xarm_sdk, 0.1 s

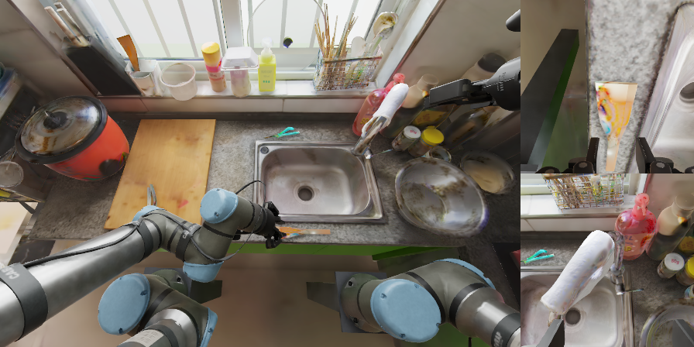R 376 -369 609, 52 1 -85, 0 -100 -1, 88. L 201 -55 238, 4 -50 -87, 100 7 0, 34. Camera 51 -1 941, 44 2 -90, 2 -100 -2
right.set_servo_cartesian([376.5, -368.5, 609.4, -179.6, -31.3, -0.1])
right.set_gripper_position(850)
left.set_servo_cartesian([201.2, -55.3, 238.4, -179.9, 30.1, 94.3])
left.set_gripper_position(329)

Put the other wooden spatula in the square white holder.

left.set_servo_cartesian([200.7, -62.0, 225.0, -179.8, 29.9, 94.4])
left.set_gripper_position(493)
